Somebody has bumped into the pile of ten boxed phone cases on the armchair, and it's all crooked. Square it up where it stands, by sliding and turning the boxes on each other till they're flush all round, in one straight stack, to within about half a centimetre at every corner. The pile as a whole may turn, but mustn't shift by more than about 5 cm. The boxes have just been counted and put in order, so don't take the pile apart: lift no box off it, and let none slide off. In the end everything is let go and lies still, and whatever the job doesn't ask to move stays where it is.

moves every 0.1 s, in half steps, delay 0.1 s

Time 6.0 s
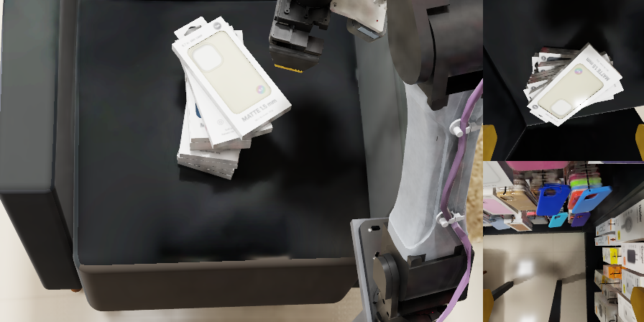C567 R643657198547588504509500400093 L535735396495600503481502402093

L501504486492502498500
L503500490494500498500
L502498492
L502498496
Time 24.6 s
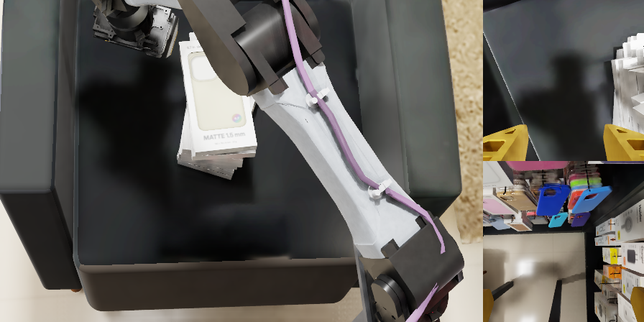C567 R643657198547588504509500400093 L486771412509595530596499472049

L493474528512502505500
L495480516506502504500
L496482508
L496484506
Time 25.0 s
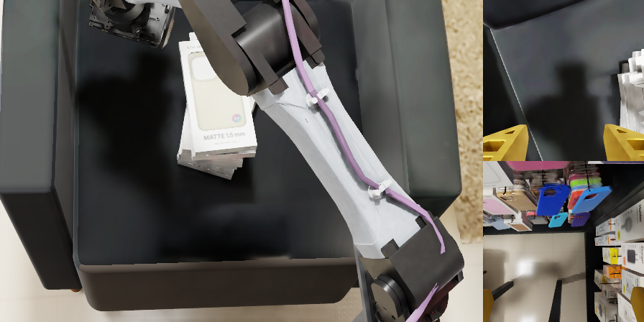C567 R643657198547588504509500400093 L484769416509593535596501473049

L496484506
L496484504
L498484506
L496486504
L498486504
L498490502
hold
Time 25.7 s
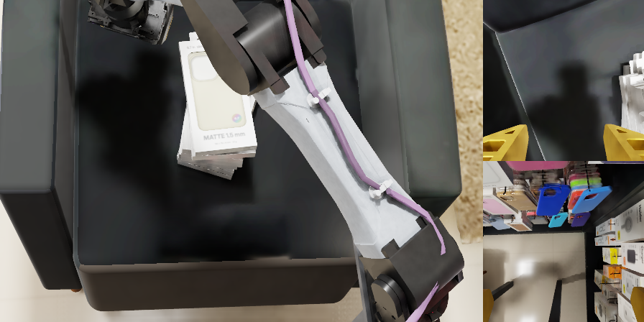C567 R643657198547588504509500400093 L484767416508593536596503472049

L500504498
L502506496
L500506494
L500506496
L500506496
L500506496
L498530496
L494554496
